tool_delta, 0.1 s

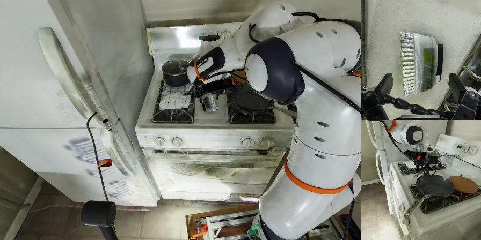R 89 658 755, -1 100 8, -98 1 -18, 82. Camera 700, -7 72 69, 100 9 0

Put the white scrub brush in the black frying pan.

R502500513499500502501
